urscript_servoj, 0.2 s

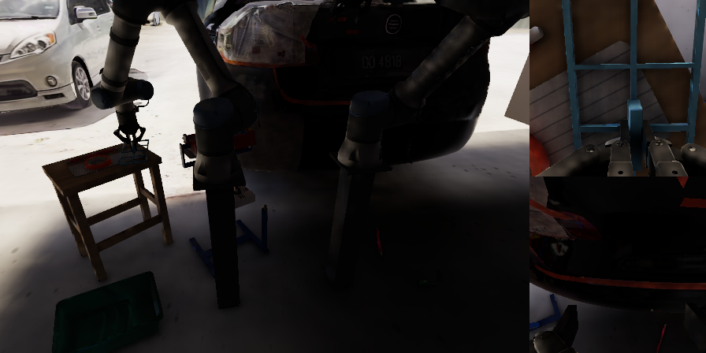R joints -72 -55 -112 -76 81 15, 381 -311 1031, 49 -1 -87, -1 -100 1, 88. L joints -39 -123 -113 -34 90 46, 448 596 542, 0 0 -100, 7 -100 0, 12. Camera -888 276 1096, 85 -18 -49, -20 -98 0
servoj([-1.2651, -0.9548, -1.9526, -1.3191, 1.4163, 0.2582]) # right
rq_move(0) # right
servoj([-0.6807, -2.1506, -1.9692, -0.5877, 1.5693, 0.8061]) # left
rq_move(220) # left

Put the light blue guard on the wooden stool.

servoj([-0.6760, -2.1778, -1.9724, -0.5615, 1.5690, 0.8111]) # left
rq_move(254) # left
